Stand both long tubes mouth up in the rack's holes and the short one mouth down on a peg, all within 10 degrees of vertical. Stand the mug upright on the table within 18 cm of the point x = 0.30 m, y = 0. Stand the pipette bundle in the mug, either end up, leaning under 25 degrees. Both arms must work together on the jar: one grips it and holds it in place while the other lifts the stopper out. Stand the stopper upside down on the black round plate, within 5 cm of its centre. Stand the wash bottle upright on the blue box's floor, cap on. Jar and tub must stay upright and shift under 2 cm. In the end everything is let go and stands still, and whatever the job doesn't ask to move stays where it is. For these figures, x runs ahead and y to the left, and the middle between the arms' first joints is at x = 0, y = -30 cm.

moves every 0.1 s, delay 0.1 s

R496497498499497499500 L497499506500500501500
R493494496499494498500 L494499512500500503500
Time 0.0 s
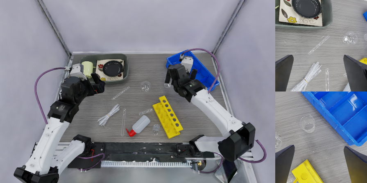C559 R550679378522552583597500475086 L440668362517540590594467497087

R487491492497489497500 L487501524498499506500
R482486490497486496500 L480500534498498508500
R480483490497485497500 L480494535500499508500
R479483491497485496500 L482493538501500509500
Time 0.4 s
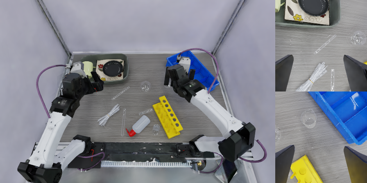C559 R547680376517555582598496483086 L436673368512548587596472502087

R481487491496485495500 L483493538501500509500
R480492489495485494500 L481490542502500509500
R484494492496488495500 L484488535503499507500
R484496493495488494500 L483493535502499508500
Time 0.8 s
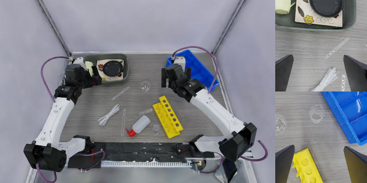C559 R542677373508558581600491497086 L431679378506556583598480506087

R484496493495487494500 L482494535501499508500
R482495492494485494500 L478496543500498510500
R485494493496488495500 L481495536501498508500
R485495493496488495500 L480498535500498509500
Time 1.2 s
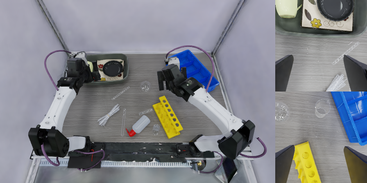C559 R538679371502563578599486509086 L427683386502562579599487508087

R484495492495487494500 L478498536499498509500
R482496491494485494500 L473499543498497511500
R485495493496488495500 L476500535498497509500
R486496493496488495500 L476506531496497510500
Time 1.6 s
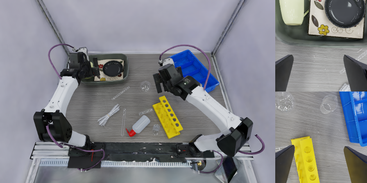C559 R534679368497567574596481522086 L423688397497566575599494510087

R486496492495488494500 L476507530495497510500
R483496492495486494500 L473509536494496511500
R485495493496488495500 L475510529494496510500
R486497492495487495500 L475514526492496510500
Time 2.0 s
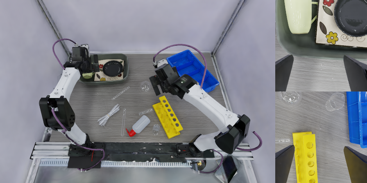C559 R530680366493572569591477533086 L418693406491571570599501511087

R486496492495487494500 L474513526492496510500
R484497491494485494500 L471513532492496511500
R486497492495488495500 L474513526492497510500
R486498491495487494500 L474517523491497510500
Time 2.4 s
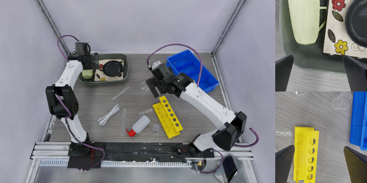C559 R526681364490576564585474545086 L414700415484576563599509513087

R485498490495486494500 L474516524491497510500
R483499489494484494500 L473515528491496510500
R480501486492481492500 L474515526492497509500
R478503484491479491500 L476514518492497508500
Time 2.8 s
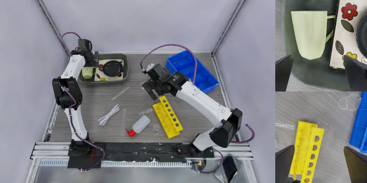C559 R522683361487581557577472557086 L409708425478580556598517514087

R476505480490476490500 L482506507495498506500
R476508477490475490500 L485497502498498505500
R477509475490474490500 L488491499499498504500
R477509474490474490500 L489490500500498504500
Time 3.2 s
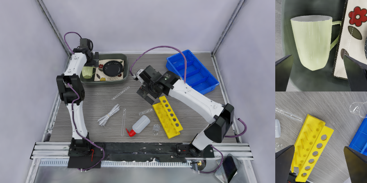C559 R515686356484587546560472575086 L407713428475582551597521514087

R477510473490474491500 L489490501501498504500
R478511471490474491500 L490492501501499503500
R480512469490473491500 L491493501
R480512469490473491500 L493494501
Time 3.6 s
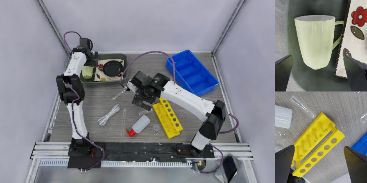C559 R508691348483593532536475590086 L405711428473582551596523514087

R481512469491473492500 L496496501
R481512469491473492500 L500499501
R483512469491473492500 L502501500
R484512469490472492500 L502501500
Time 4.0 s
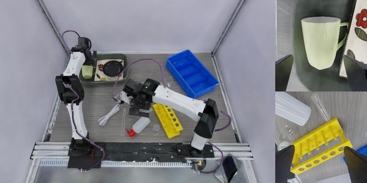C559 R502697340485597520510482598086 L403710428472581552596524515087

R485512470490472492500 L502501500
R485512472490472492500 L502501500
R485512474490472491500 L502501500
R486514475490472491500 L502501500
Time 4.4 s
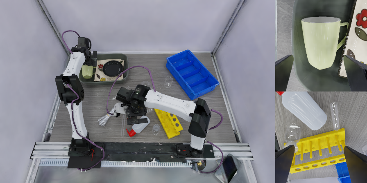C559 R497702332490599508483490598086 L403710428472581552596524515087

R488516477489473490500 L502501500
R490518478488473489500 L502501500
R490519480486473488500 L502501500
R491518482486475489500 L502501500
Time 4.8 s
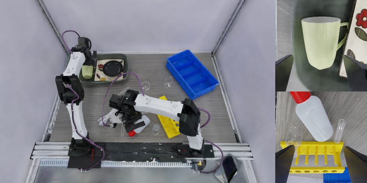C559 R492709327498600498458501591086 L403710428472581552596524515087

R496512485488480491500
R499508486489483492500
R500505487490486493500
R499504488491487494500
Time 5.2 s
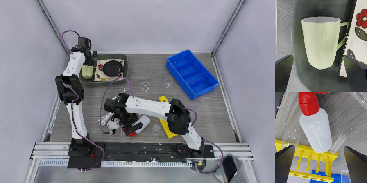C559 R489715325507599490443512581086 L403710428472581552596524515087

R501506488491489494500
R502505488492490494500
R502501489493493495500
R501500490493493495500
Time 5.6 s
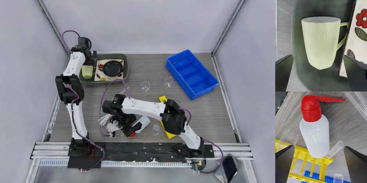C559 R487718324512598486436518575086 L403710428472581552596524515087

R502501490493494495500
R502502490493494495500
R504501490494496495500
R504498490495497496500
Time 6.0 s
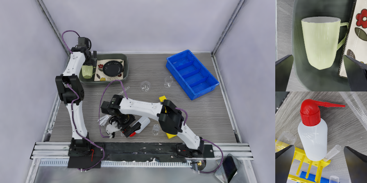C559 R486720323514598484433522571086 L403710428472581552596524515087

R505495490496498497500
R505494491496498497500
R505494491496499497500
R505494491496499497500
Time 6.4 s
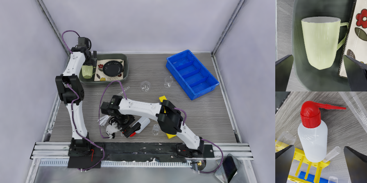C559 R486721323515597483432523570086 L403710428472581552596524515087

R505495492496499497500
R504498494497499498500
R503500497
hold
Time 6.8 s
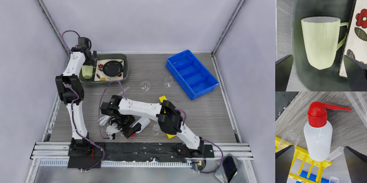C559 R487719321517597480432526568086 L403710428472581552596524515087

hold
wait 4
L498506505501500500500
L497511509502499501500
L495525513
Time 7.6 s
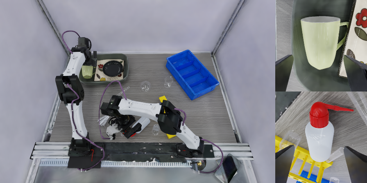C559 R487719321518596480432527568086 L403710428472581552596524515087

L493538516503499501500
L493533513
L491528511
L489519513503499501500
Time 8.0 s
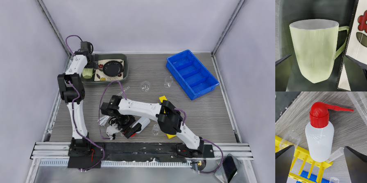C559 R487719321518596480432527568086 L403721430472581551596524515087

L489512512504499501500
L489513509
L491510506
L493506504
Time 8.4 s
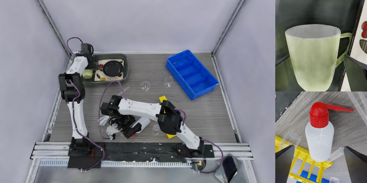C559 R487719321518596480432527568086 L402725432471580552596524516087

L493503504
L494503503
L494503503500500500460
L494503503500500500460
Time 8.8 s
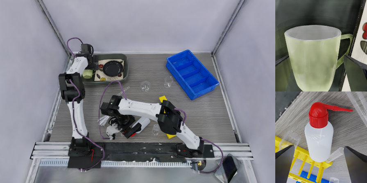C559 R487719321517596480432526568086 L401725432471580553596524516081

L497503503500500500460
L498502503500500500460
L498502503500500500460
L498502503
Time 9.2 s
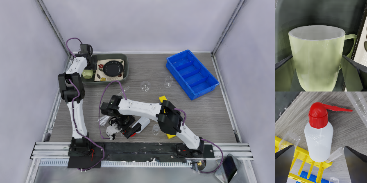C559 R487719321517596480432526568086 L401725432471580553596524516075

L499502503
L497500501500499504490
L495498500499498508490
L495493499498496515490
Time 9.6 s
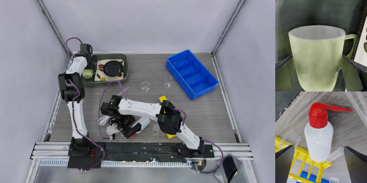C559 R487719321517596480432526568086 L401725433472580553596523515075

L494487498496495523490
L492482496495494528490
L493478493494494530490
L494468489493495524490
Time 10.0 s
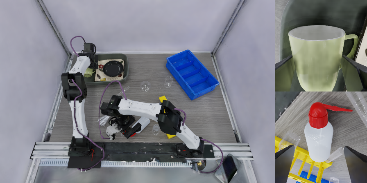C559 R487719321517596480432526568086 L401723435459575552591537518075

L493457486492495520490
L492443486494496514490
L492428487497497510490
L493425491501497508490
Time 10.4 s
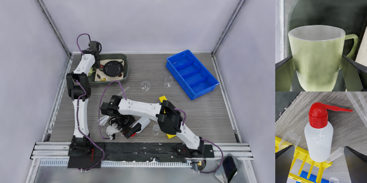C559 R487719321517596480432526568086 L401719434449572546585551515075

L497428496505498506490
L497446493504498506490
L496468488500498506490
L496480487498498506490
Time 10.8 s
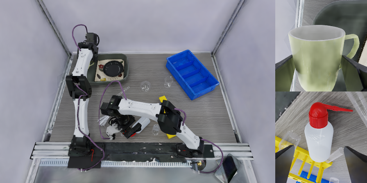C559 R487719321517596480432527568086 L401705436448570549584551518075

L496479490499498506490
L497476492501498505490
L497474493502498505490
L496472495504498505490
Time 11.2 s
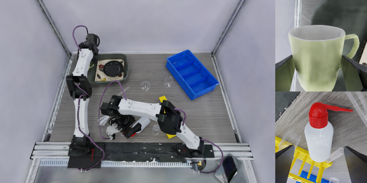C559 R487719321517596480432527568086 L400707434447571545584553515075

L497474497505498504490
L499476498505499503490
L500478499505499501490
L501480500504500500490
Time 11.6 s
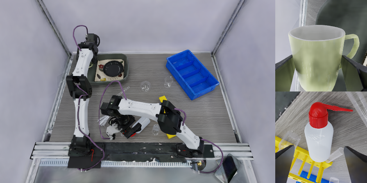C559 R487719321517596480432527568086 L399705433443569545581556517075

L500486500503500500490
L500493500
hold
L500503500
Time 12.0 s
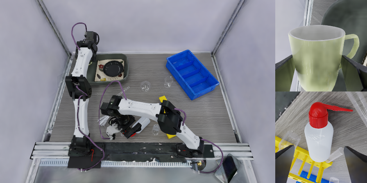C559 R487719321517596480432527568086 L399699433443567547581556519075

L500505500
L500505500
L500505500
L500505500
L500505500
L500505500
L500505500
L501505500
L501502495499501497490
L501500490499502495490
L501496476499503491490
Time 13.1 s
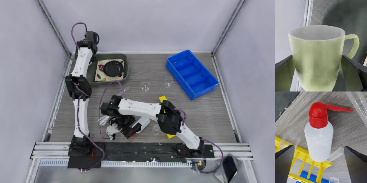C559 R487719321517596480432527568086 L399701432443568546581556518075

L502485468502504487490
L500477471505503487490
L497476472507502487490
L497486472506502487490
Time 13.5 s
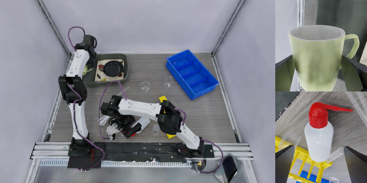C559 R487719321517596480432527568086 L400699420450575543586550512075

L499502465501504485490
L501507477500504488490
L500505478501504488490
L500503476502505489490
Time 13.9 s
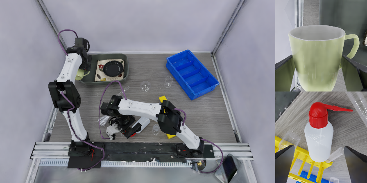C559 R487719321517596480432527568086 L398697409457579543590542512075

L500505465501505488490
L500500473502504490490
L499500476504504490490
L501506476504505490490
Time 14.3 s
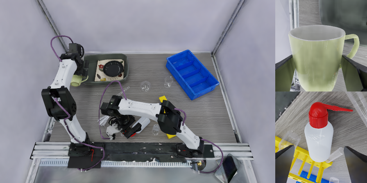C559 R487719321517596480432527568086 L396697397464583543593535509075

L501515467501506489490
L501523467501506488490
L502528474503507487490
L504531482505507487490
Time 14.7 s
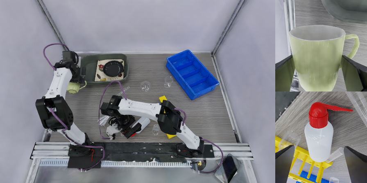C559 R487719321517596480432527568086 L395701384471585543596529507075

L506538492505507488490
L507540500505507489490
L508540505506507490490
L507529509506505492490
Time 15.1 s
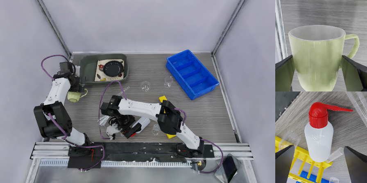C559 R487719321517596480432527568086 L395712376479588543598521503075

L505524510506504493490
L504519512506503494490
L504521511505502494490
L504520507503502494490
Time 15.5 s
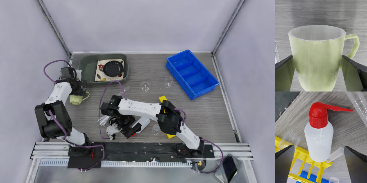C559 R487719321517596480432527568086 L395719376483587546598519501075

L505519507502502495490
L504519507501502495490
L504519506501502495490
L505521506500502495490
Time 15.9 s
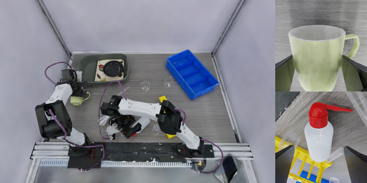C559 R487719321517596480432527568086 L395721376483586547598518501075

L505523505499502494490
L505522504499501494490
L505522504499501494490
L505521503499501494490
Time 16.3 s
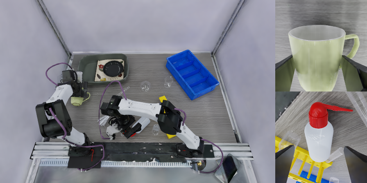C559 R487719321517596480432527568086 L395723376483586548598519501075

L505519503499501494490
L505518504499501494490
L505517503498501494490
L505517503498501494490
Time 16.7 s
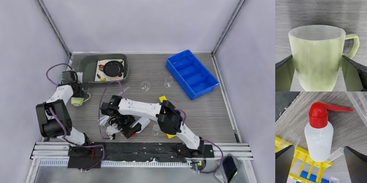C559 R487719321517596480432527568086 L395724376483586548598519501075

L505517503498501494490
L505516503498501494490
L505514502499501495490
L504508502500501496490
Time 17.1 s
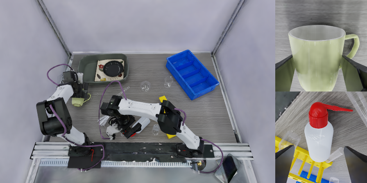C559 R487719321517596480432527568086 L396727376485587547599517501075

L503503501
L502503499
L501502498
L501502498
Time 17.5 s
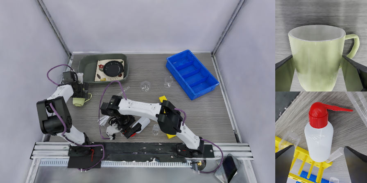C559 R487719321517596480432527568086 L396728377487587548599514500075

L501502497
L500502498
L501502498
L501502498
L500502498
L500502498
L501502498
L501502498499500500514
L501502498499500500511
L500501498499500500511
